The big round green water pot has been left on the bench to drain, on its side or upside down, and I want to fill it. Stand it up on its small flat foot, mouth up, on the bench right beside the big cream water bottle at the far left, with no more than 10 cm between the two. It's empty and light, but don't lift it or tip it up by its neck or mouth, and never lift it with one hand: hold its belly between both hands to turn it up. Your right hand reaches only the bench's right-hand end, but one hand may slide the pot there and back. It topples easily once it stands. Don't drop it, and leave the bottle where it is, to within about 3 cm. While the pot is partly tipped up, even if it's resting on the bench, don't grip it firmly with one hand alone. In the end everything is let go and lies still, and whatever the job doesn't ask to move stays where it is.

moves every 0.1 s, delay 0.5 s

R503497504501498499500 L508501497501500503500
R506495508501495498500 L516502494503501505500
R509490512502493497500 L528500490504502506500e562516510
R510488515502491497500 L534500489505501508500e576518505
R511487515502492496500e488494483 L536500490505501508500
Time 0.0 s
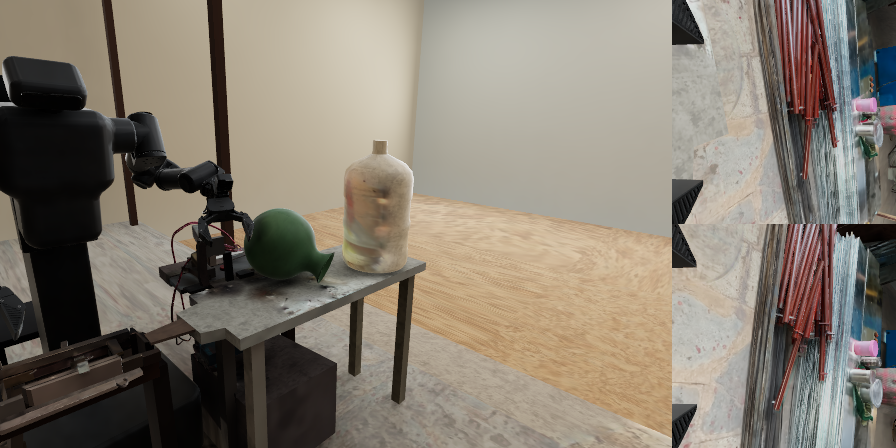C516 R364604382565561454441502419108e266593453 L430602519540558429413500451108e336562610

R511488516502491496500e485492481 L538499491506501508500
R510491515503490497500 L540501494507500509500
R511491516503491496500 L537500494506500509500
R512489518503490496500e488492484 L536502498508499510500
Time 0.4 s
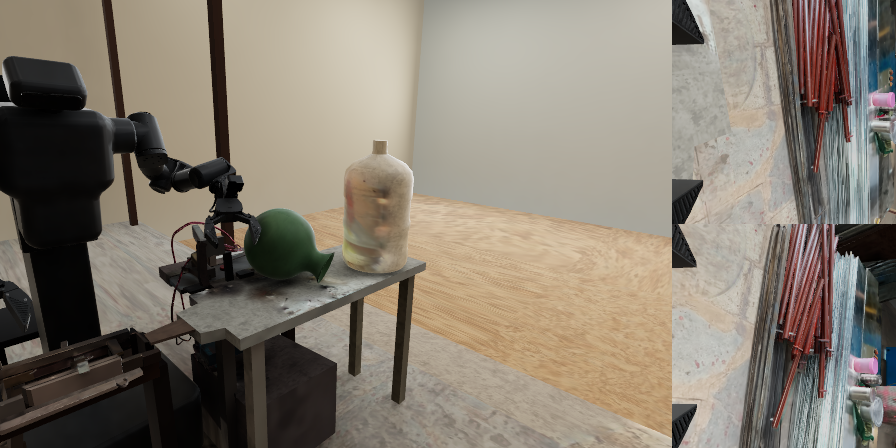C516 R368601387571560463449507414108e265593451 L437604516532565432413493452108e353566611

R513490523503488496500e485489481 L537502501511498510500e566473485
R509494515502491497500 L530500501509498507500e550469492
R512494522503490496500 L530503510510497507500
R516492528504487495500 L530507516513496510500
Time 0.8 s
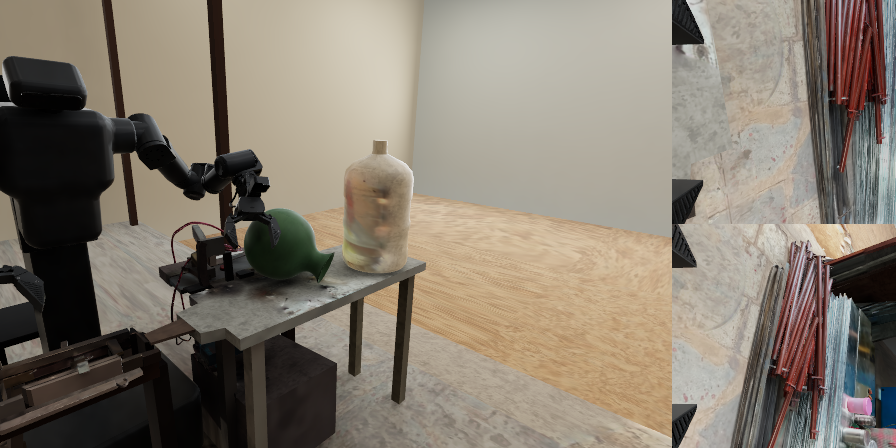C516 R373596395579556475462513408108e261590445 L451605513522575438414485452108e382567607

R511495520503491497500e492492487 L524502511509496506500
R510496519503492497500e493492487 L520502514510495505500e525461494
R513495527503488496500 L519505520513494508500e530439494
R510497522502490497500 L521504521511495505500
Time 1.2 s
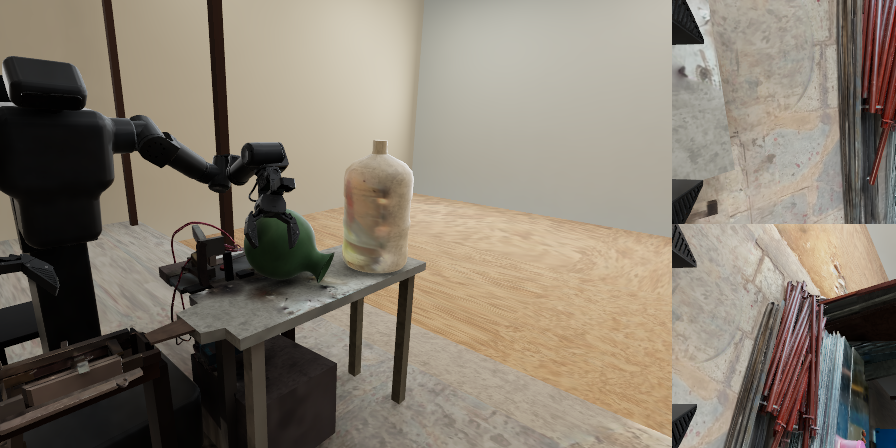C516 R379592405586551493480520404108e257587439 L465607515511587452418481446108e405556601

R510498521502491497500 L516507525511494505500
R514496529504488496500 L514506529513493506500
R511498523503491497500 L517504529512494503500
R510499522503491496500 L510510533513494504500
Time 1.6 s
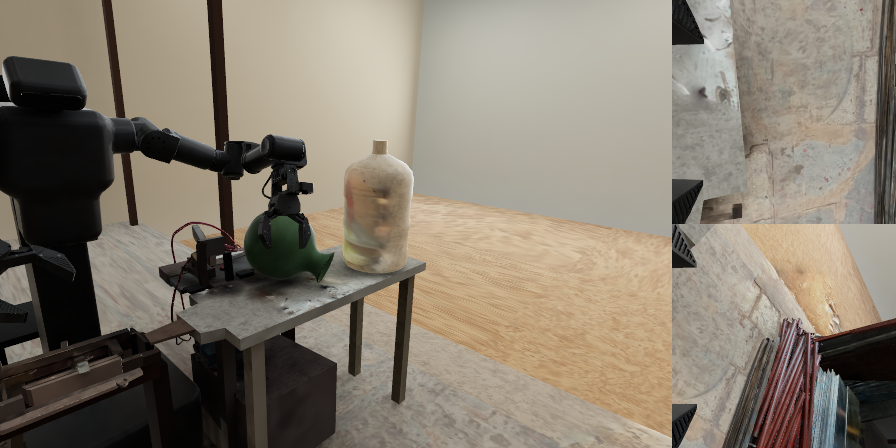C516 R384589415588546508495525403108e255585435 L473608521506594466423483438108e417538596

R512499530504488495500 L508510535514492506500
R510501524503491497500 L510505527511493503500
R511500524502491497500 L508505527511493503500
R513499530503489496500 L507505533512491504500
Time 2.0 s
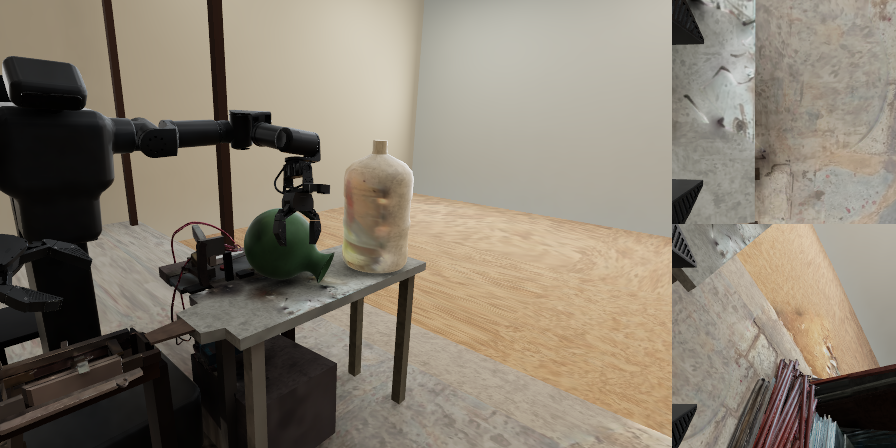C516 R388587425589540522510529405108e256583433 L479609530502598480430487430108e424517590

R510501527503491497500 L508502528510493503500
R510502527503491497500 L505503530510492503500
R512502531503489496500 L504503533511491503500
R511502529503490496500 L504503532510492502500
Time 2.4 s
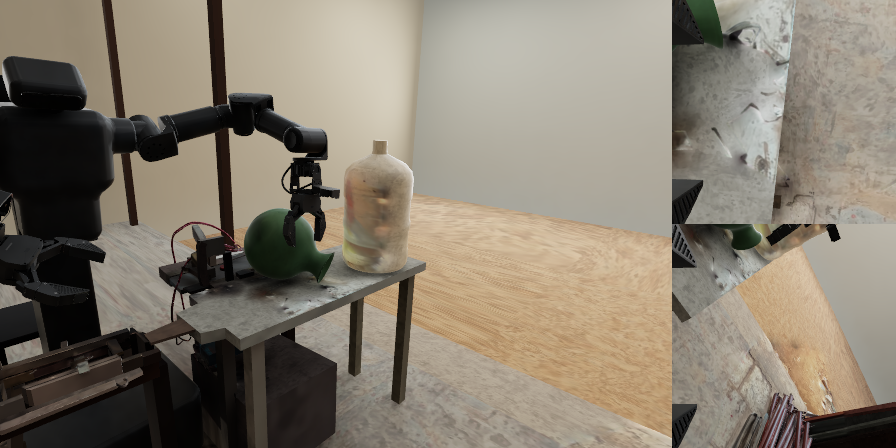C516 R392587434587535534524531408108e258583432 L481611540497600494437494423108e427508582

R509502524503492497500 L503504528509493502500
R508502520502493498500 L502503523507494502500e505499481
R507502518502494498500 L502502520506495502500e505498482
R506501515502495498500 L502501519506496501500
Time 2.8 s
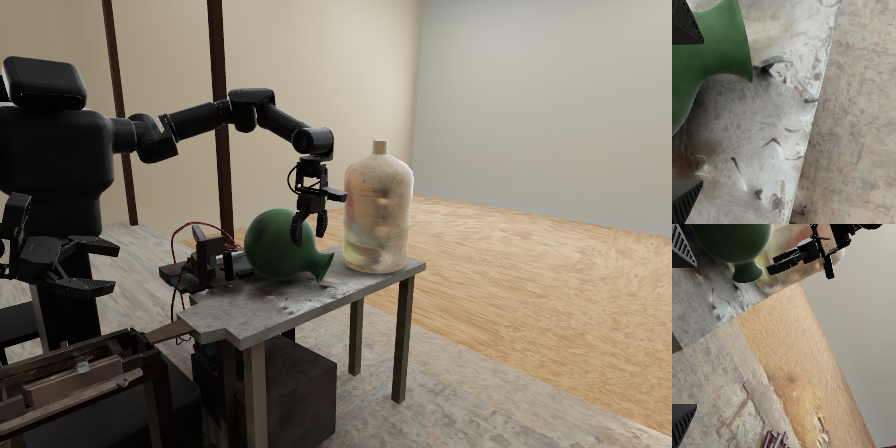C516 R397587446583528548539533414108e261584431 L484611552493599508447503415108e430506574

R504502512501496498500 L501502515505496501500
R503501508501497499500 L500501510503497501500
R503501507 L500501508503498501500
R503500506501498499500 L500500507503499501500
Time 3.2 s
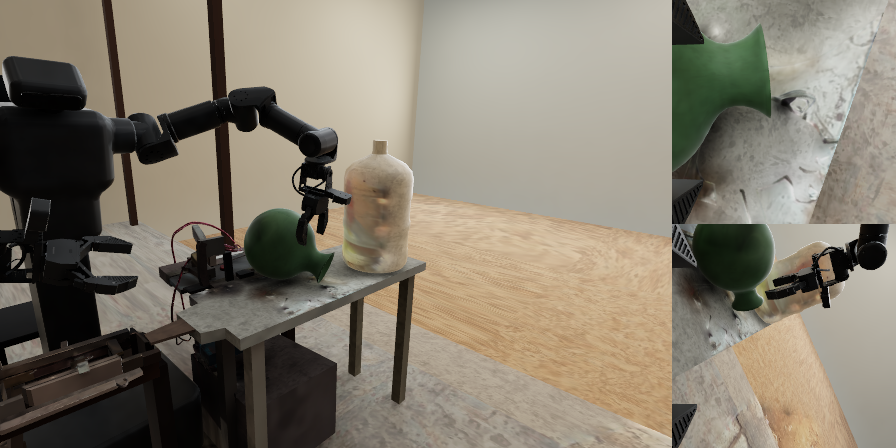C516 R400588454578524557549534420108e265585431 L485612560489598517454510412108e432506568

R502500506 L501500507502499501500
R502501506500498499500 L501501507502498501500e502498489
R503500506500498499500 L500501507502498500500e502498488
R502501505501498499500 L501500509503499500500
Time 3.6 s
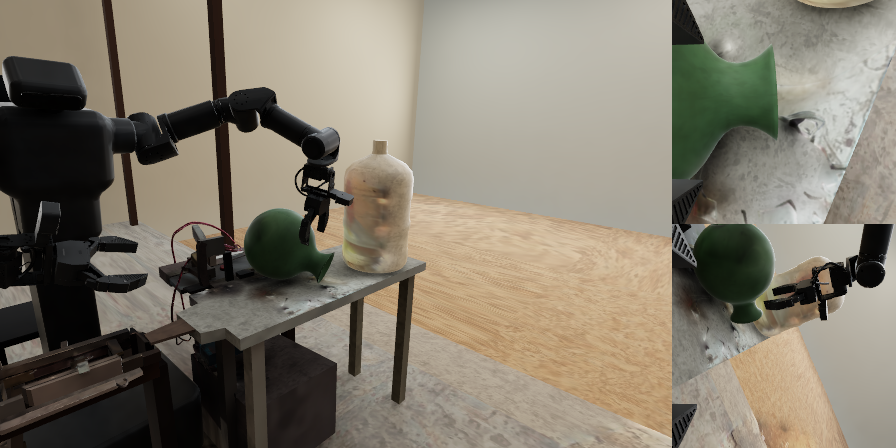C516 R401588458576521561553535422108e268585431 L485613565487597522458514410108e433507564

R501500503 L500500506
hold
hold
hold
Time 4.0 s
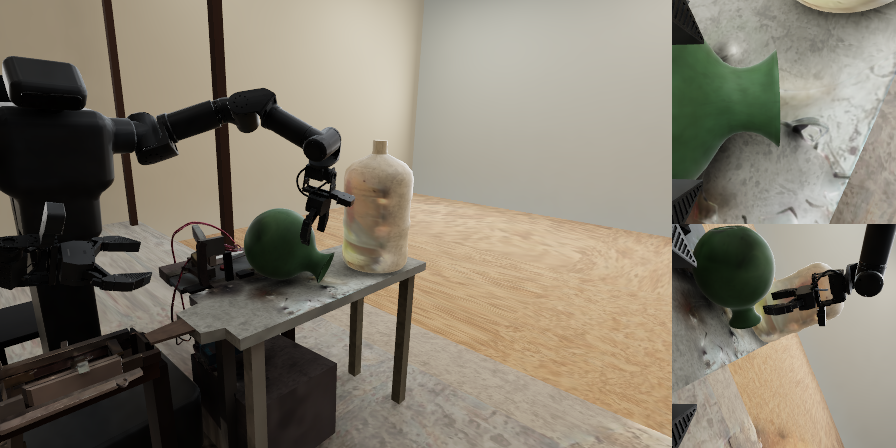C516 R402589460575520563555534424108e269586431 L485613566486596523460515410108e434507562

hold
L503507501501500499500
L506514501502501499500
L507525503503502499500
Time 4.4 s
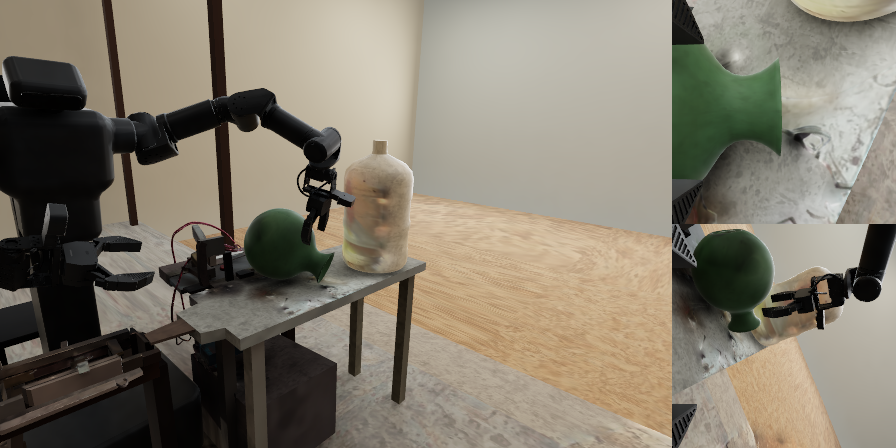C516 R402589461574519564556534425108e269586431 L485613568485596524460517410108e434508559

L508533504504502498500
L504525504
L500521506
L501522506
L498523506
L498519506
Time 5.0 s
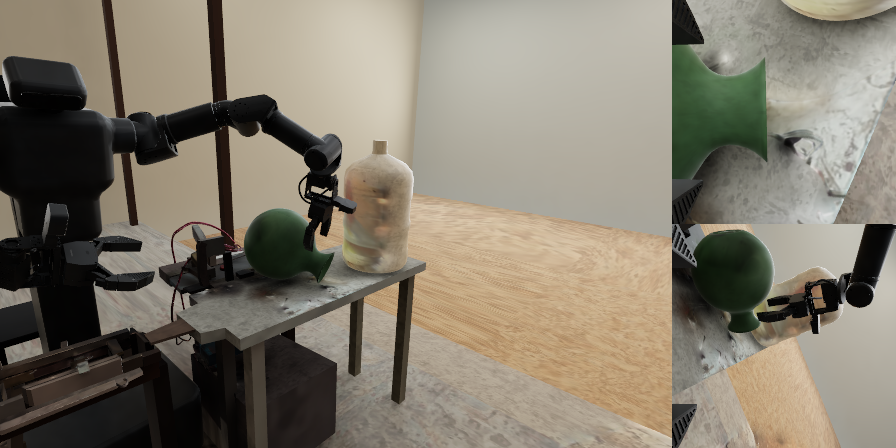C516 R402589461574519564556534425108e269586431 L488623569488595528459521411108e435513556

L498514504
L498512504
L499510503
L499508502
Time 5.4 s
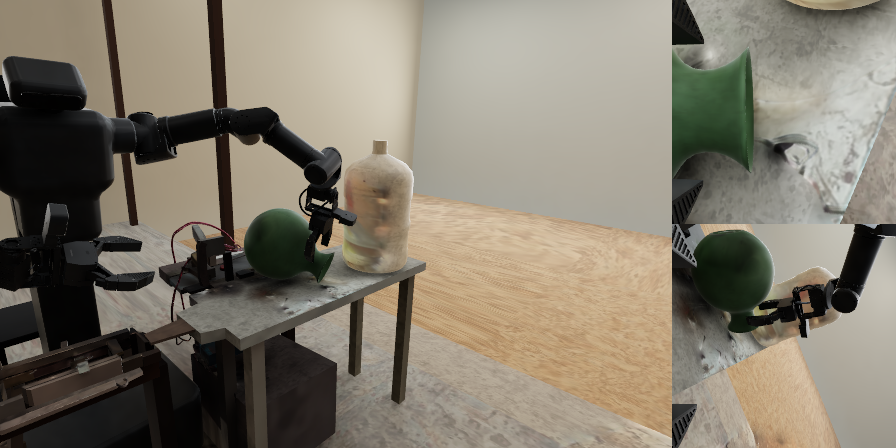C516 R402589461574519564556534425108e269586431 L489630571489595529459522412108e436519555

L499504501
L500504501500500499494
L500505501500500499494
L499505499499500500494
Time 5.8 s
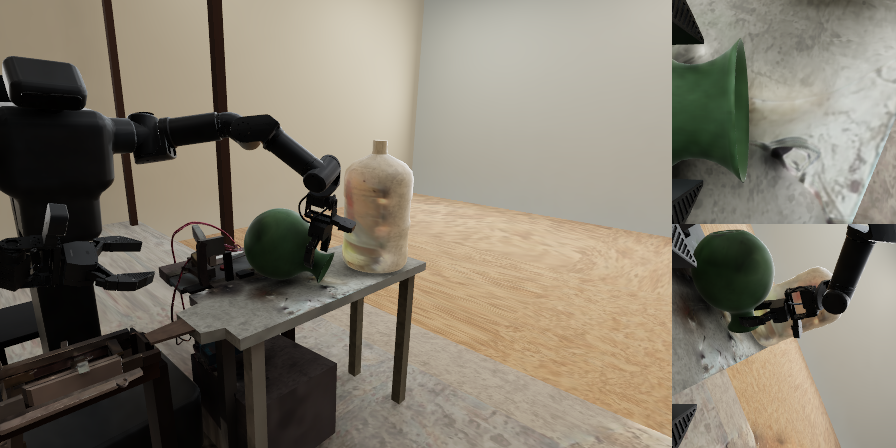C516 R402589461574519564556534425108e269586431 L488636573488595529459522412108e436522555

L499505500500500500488
L500504501500500500488
L500502500500500500488
L501501500500500500488
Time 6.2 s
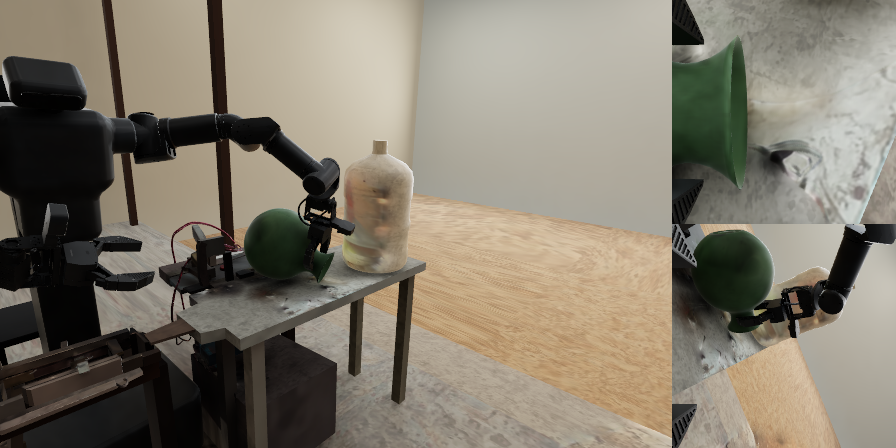C516 R402589461574519564556534425108e269586431 L488637573489595529459522412104e436523555

L501501500500500500488
L500501500500500500488
L500500500500500500488
L500500499500500500494
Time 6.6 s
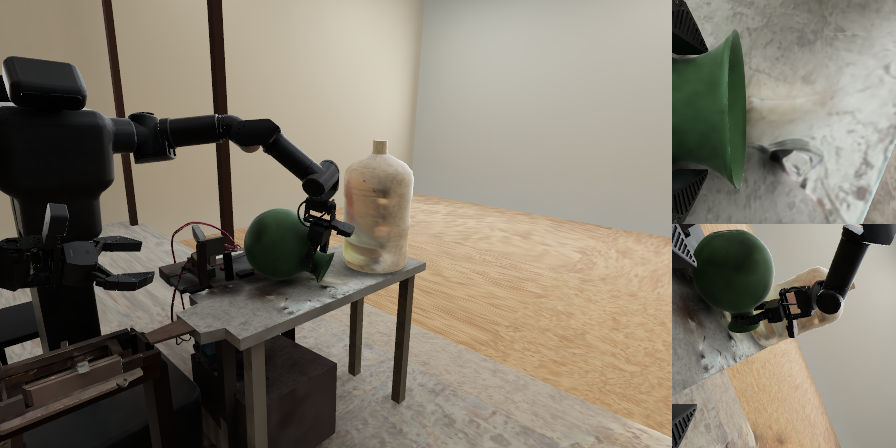C516 R402589461574519564556534425108e269586431 L487639574489595529459522412092e436524555

L500500499500500500494
L500500500500500500494
L500500500500500500504
hold
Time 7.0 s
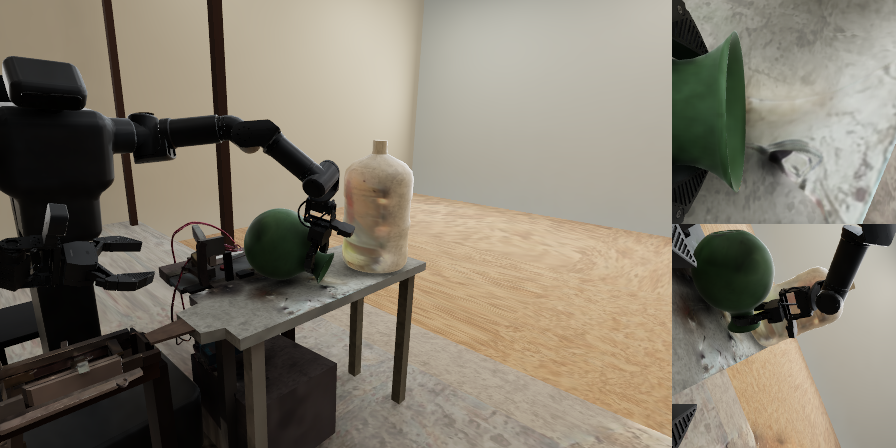C516 R402589461574519564556534425108e269586431 L488639574489595529459522412088e436525555

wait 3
R501502504501500501500 L502500496500502500500
R501504508502500502500 L504500493500503500500
R502509515504500504500 L508500485500506500500
R502512520505500505500 L511501480499509499500
R502514525506500506500 L512501473499511499500
R503515526506500506500 L511500469499512500500
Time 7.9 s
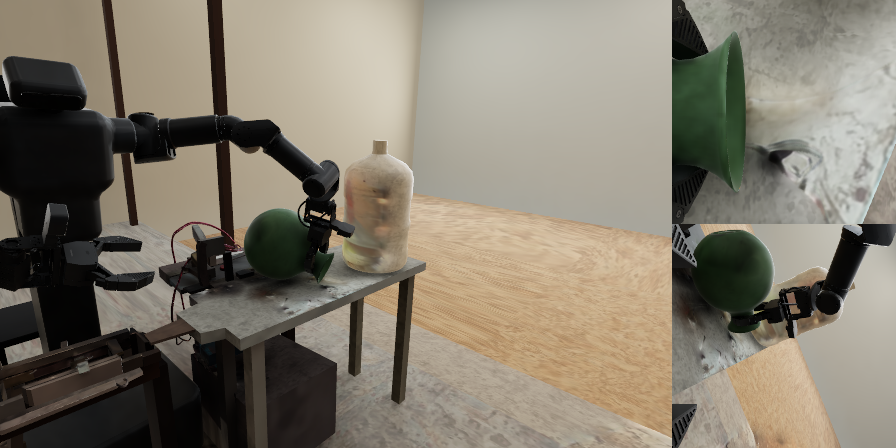C516 R403589461574519564556535425108e270586432 L488639574489595530458523412088e436525554

R503515526506500506500 L509500464499514500500
R502514525506500506500 L507501464500514500500
R501509517505500504500 L503500473500510500500
R501509516505500504500 L499500471499510500500
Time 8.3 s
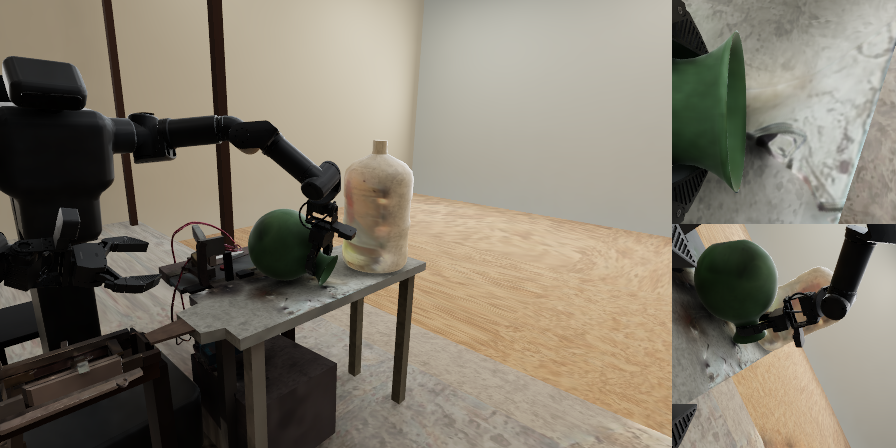C516 R404593469573520565553544427108e272588436 L492639565493595531446523419087e436525548

R502512519505500505500 L496500468499511501500
R501510518504500504500 L496500469499509501500
R501510517504500504500 L492501468499509500500
R502512519505500505500 L488500468499510500500
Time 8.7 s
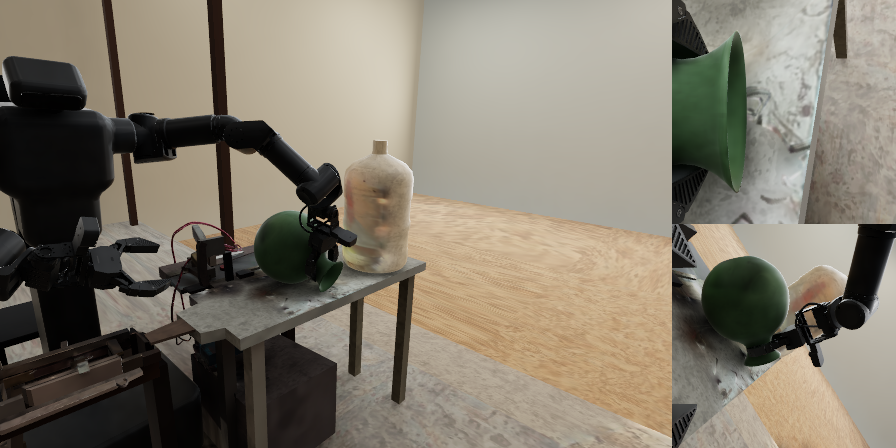C516 R405598478572520567550553431108e274591441 L494639553499595532433523429087e436524542

R501510518505500505500e503501502 L487500469498508501500
R501510518504500504500e502500501 L484501470498506501500
R502513518504500505500 L481500470499507500500
R502510516504500504500 L482500471499506501500e499494499
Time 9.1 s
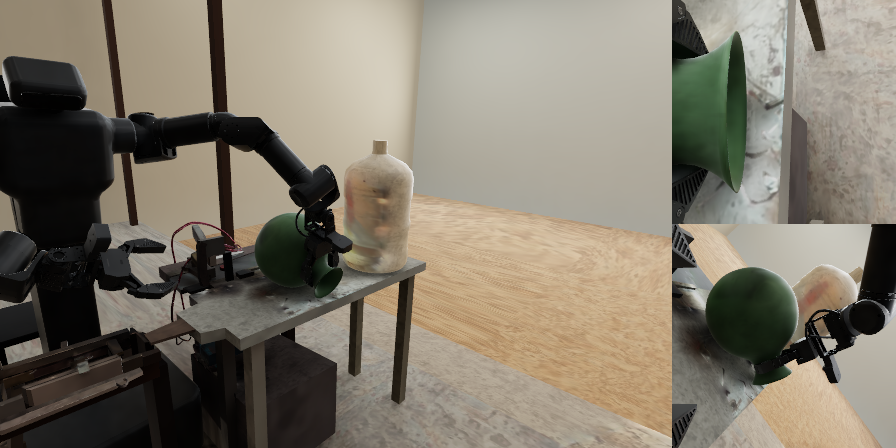C516 R406601484571520568547558434108e276592444 L493639544503594533425524438087e435521538

R502509517504500504500 L479500472499505502500e500496500
R502512519505501505500 L477501473499505501500
R501510518505500504500e502500500 L478501476499504501500
R500510517504500504500e502499496 L477500477499503501500
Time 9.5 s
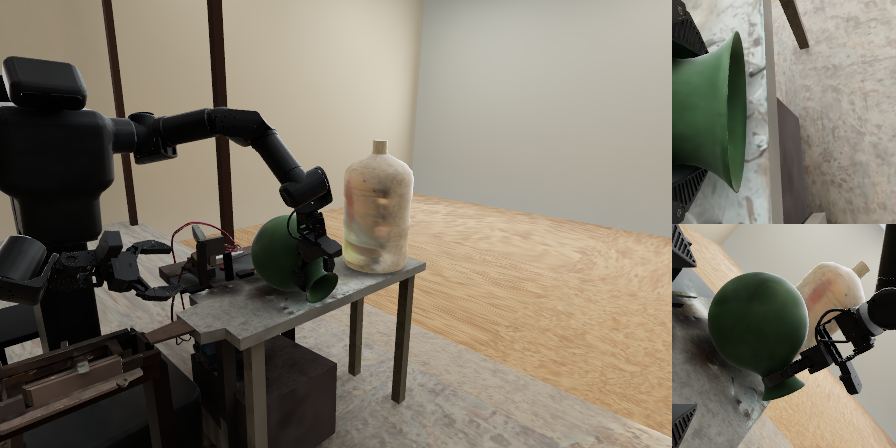C516 R407606491569520569543566438108e277593447 L487639533507595532419524447087e435517536

R501512515503500505500 L474500475499503501500
R501508514503500504500 L476500478499503501500
R501505510502500502500 L476500479499503501500
R500505508502500502500e501498494 L473500478
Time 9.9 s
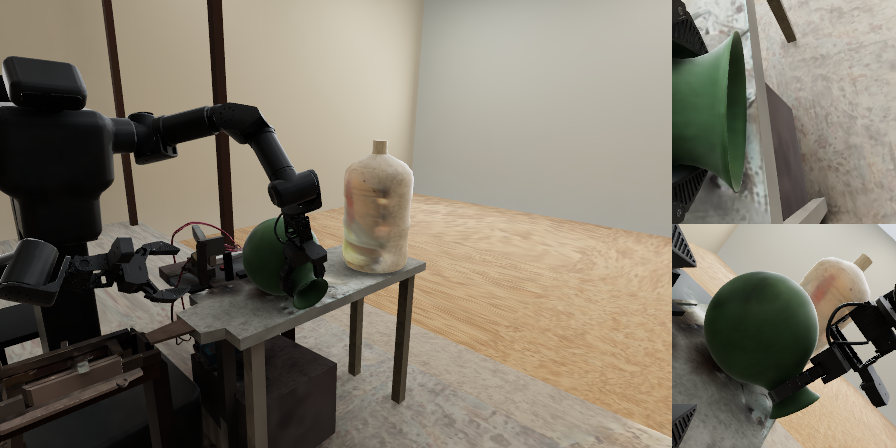C516 R408610499568519570538572443108e279594450 L479639523509595531415524453087e434514535

R500504506e501498490 L476500480499502501500
R499504501 L477500481
L474500480499502501500
L471500479
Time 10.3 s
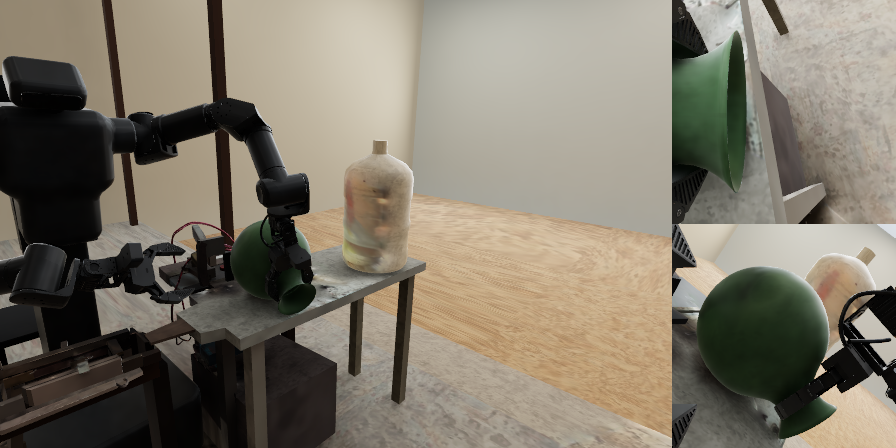C516 R409612504568520571535576445108e280594450 L470639515510595531413524456087e433512533

L473500482
Re500497489 L476500484
Re501496487 L476500484
R500502499 L481500487
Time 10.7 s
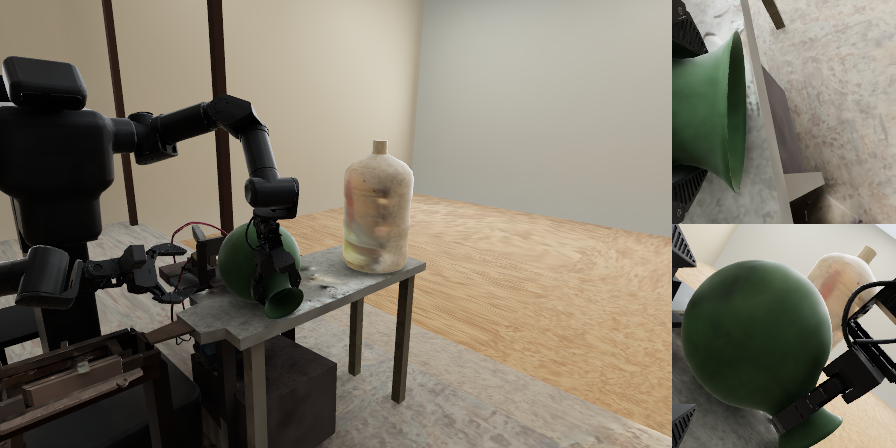C516 R408613505567520571535577446108e281593448 L461639508511595530412523458087e433510531

L485500490e500502499
L492500494500501500514e501503501
L495500497500500501509
Re500497489 L497499499500500501520
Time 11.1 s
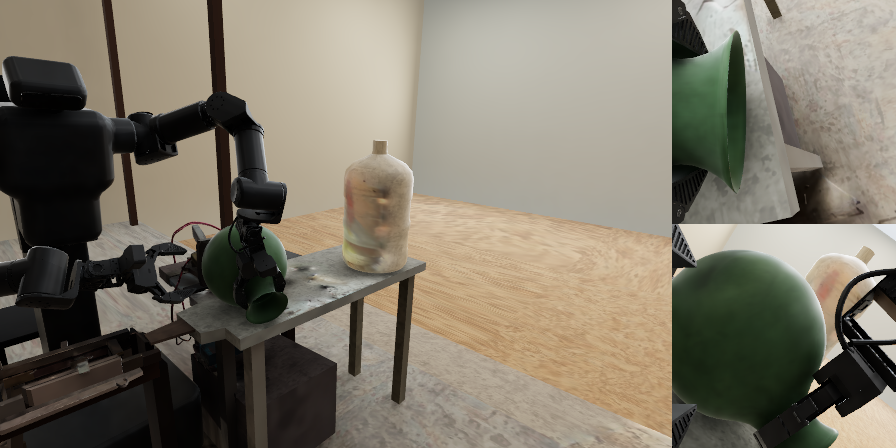C516 R408613505567520571535577446108e281593447 L451639502511595529412523459087e432509528

Re501496489 L499497499500500500515
R499502500 L498487496500500500510
L498477492500500500505
L500468489
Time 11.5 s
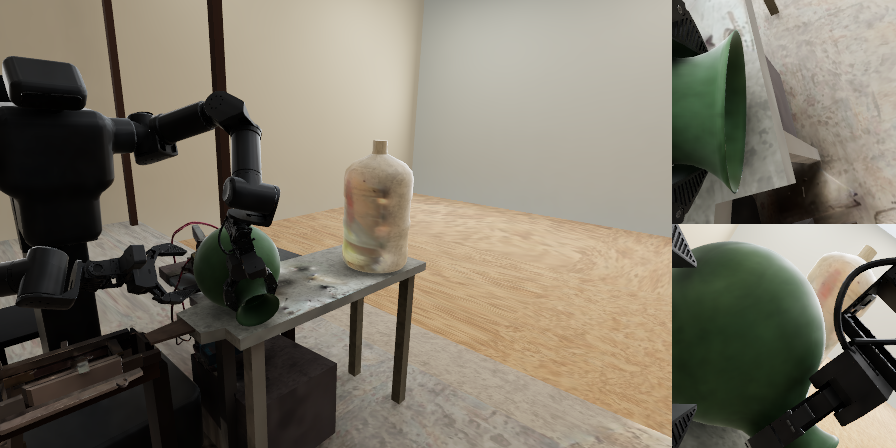C516 R409613505567520571535577446108e281592445 L448639499511595529411522459094e431509528

L500464489499501501500
L502474492
Re501497492 L513480497498502503494
Re501497491 L523480504497503506494
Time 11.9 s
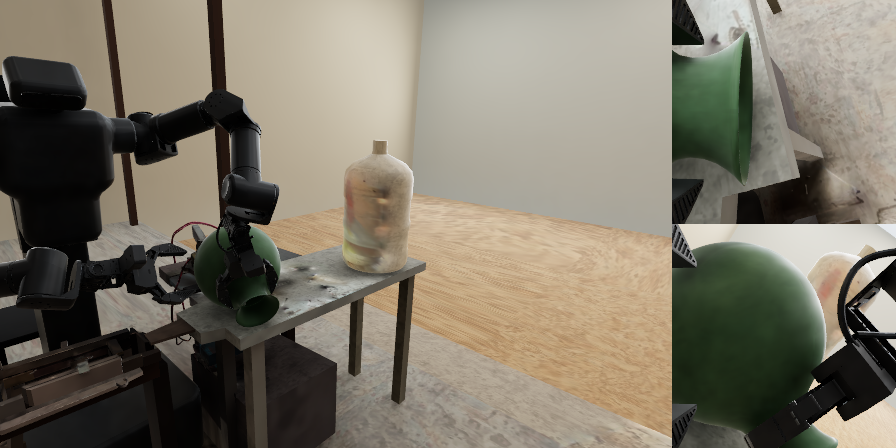C516 R409613504567520571535577446108e281592443 L446633498510595530411522459108e431505528

L521484502497501503493
L521490504496502504488
L526493510495505508488
L534492513495504508488
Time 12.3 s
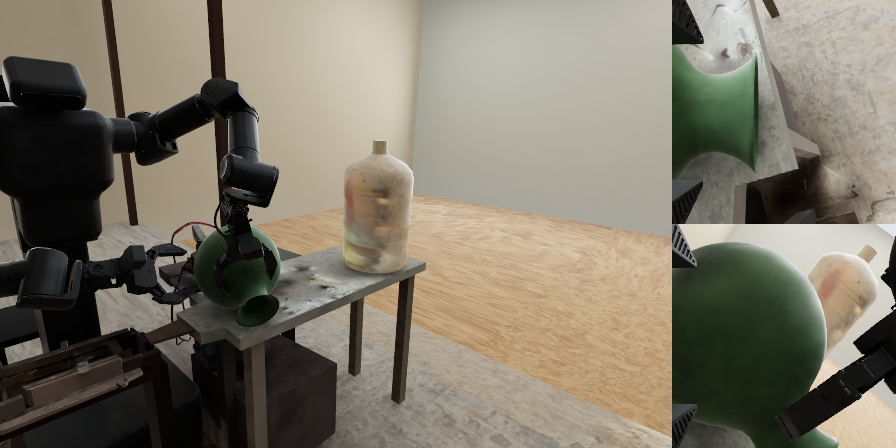C516 R409613505567520571534577446108e281591443 L449623497507596528409518462106e430501530

L518496507497502505493
L516497510496503505488
L522497516493507508488
Re501497493 L525496518494506507489
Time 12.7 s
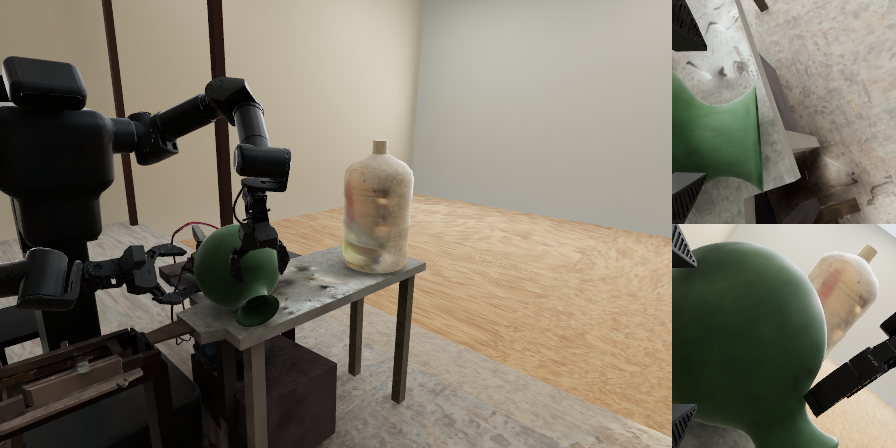C516 R408613505567520571535577446108e281591441 L458618499502597523406510466096e431501534

Re501497493 L522497522492507506488
L522497526490510506488
L515499522493506505488
L509500521492507504488e500507531
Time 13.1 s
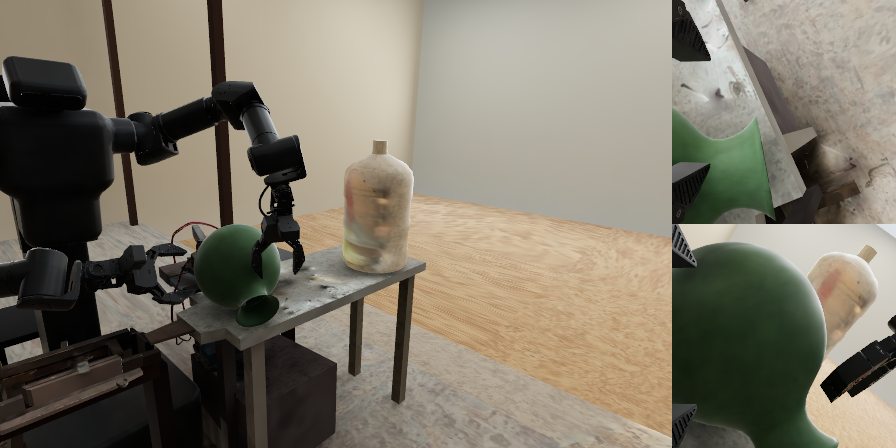C516 R408613505567520571535577446108e281591441 L467617504494599516404498474082e433503541

L510501526489511504488
L506504534487512505488
L502504532487513504488
L497506533487513503488
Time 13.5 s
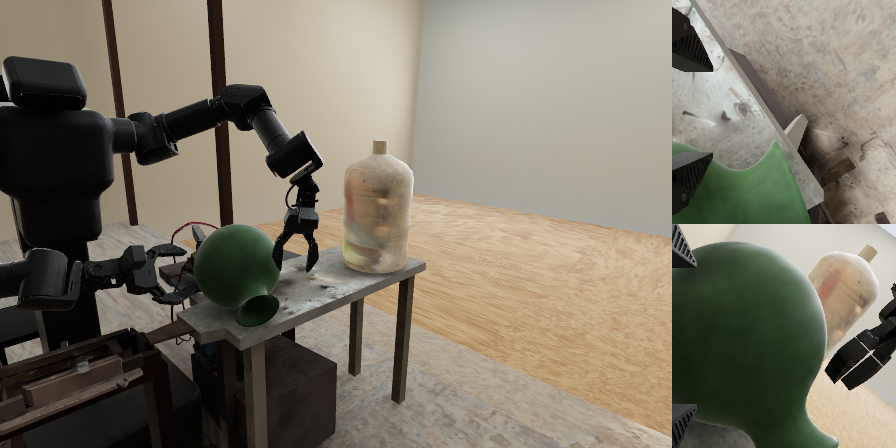C516 R408613505567520571535577446108e281590440 L475616512486599506402487486068e434505553

L493507532487514502488
L489508532487514501488
Re501497494 L488507531487514501488
Re501497494 L485508530488513500488
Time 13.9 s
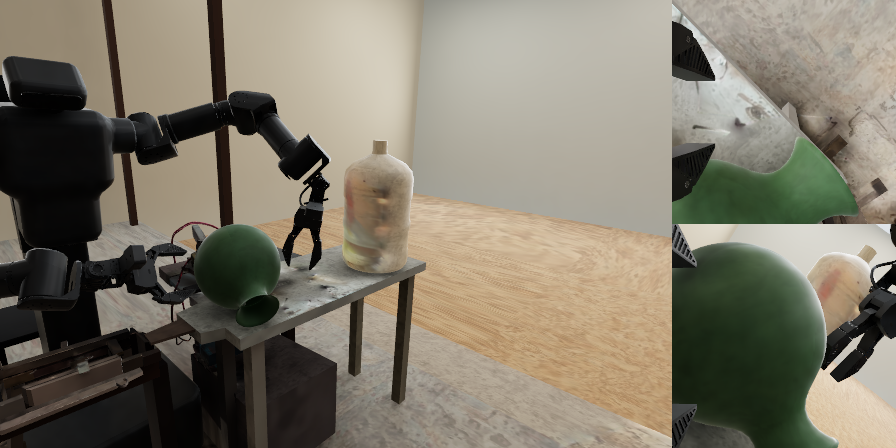C516 R408613505567520571535577446108e281590439 L477617524480597490403481511051e431511571

L485509530489513499488
L489505514492508500488
L490505518494508499488e477548522
L485507521492511499488e472554524
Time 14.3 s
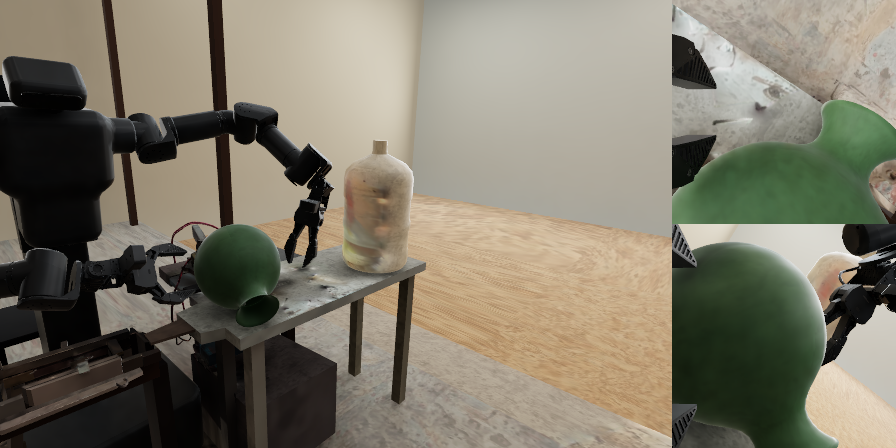C516 R409613505568520571534577446108e282590439 L473620536474594478407483534038e427518585

L482510522491512499488e472557523
L480511522491513499489e472558521
L482509520492512499491e472558519
L484508519493511499495e473557517
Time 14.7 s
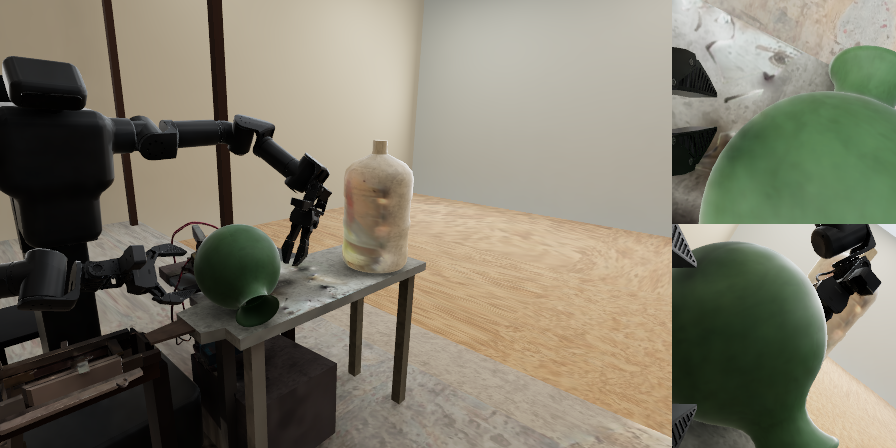C516 R408613504567520571535577446108e282590438 L468623545472592471413489548021e421527595

L486507516494510499500e474556516
L489506514495508499500e474554515
L492504511496506499500e475552514
L494503509497505499496e476550513
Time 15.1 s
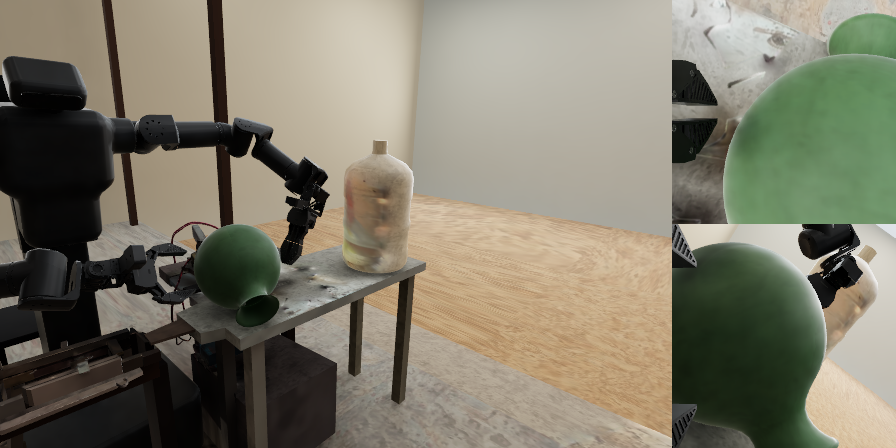C516 R408613505567520571535577446108e282590438 L464625550469590468418493557008e420529597

L495503508497504500500e476549513
Re501498495 L495503507497504500500e477548512
Re501497494 L495503507497504500500e477546511
L495504501496504500500e481543508
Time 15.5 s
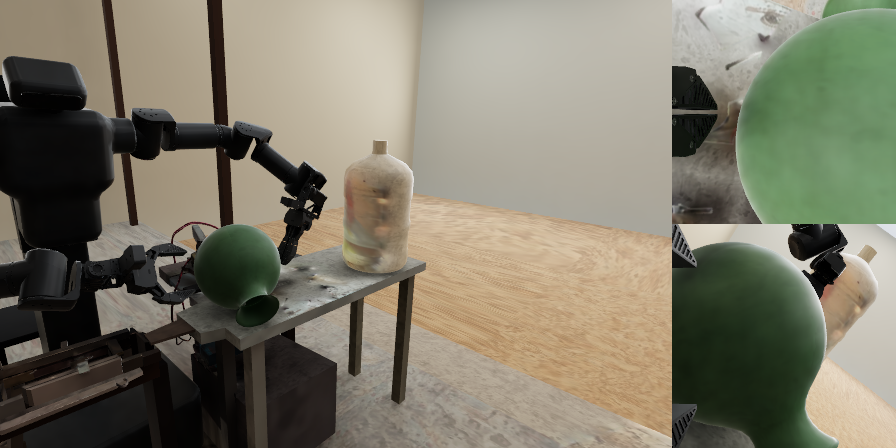C516 R408613505567520571535577446108e282589438 L460627554467588465423497564004e419532598

L498504489495503500504e489532501
L502500487496501499500
L503498497
hold
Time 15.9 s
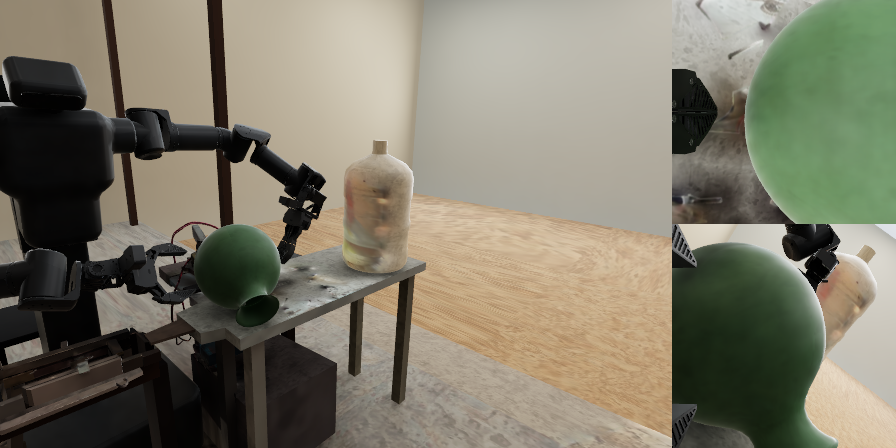C516 R409613504567520571535577446108e282589437 L459627560466588467426497567000e417536599

L499501502
L499501502
hold
hold
